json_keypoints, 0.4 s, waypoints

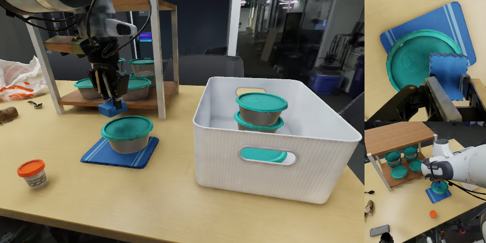R 461 139 139, 0 0 -100, -5 100 0, 36. Camera 174 -316 338, 71 54 -46, 59 -80 -2
{"arm": {"points": [461.3, 139.5, 259.3, 462.4, 111.1, 139.4, 459.4, 167.1, 139.2]}}

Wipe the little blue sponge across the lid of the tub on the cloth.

{"arm": {"points": [474.7, 139.9, 209.7, 475.3, 129.5, 89.8, 473.6, 149.4, 89.7]}}
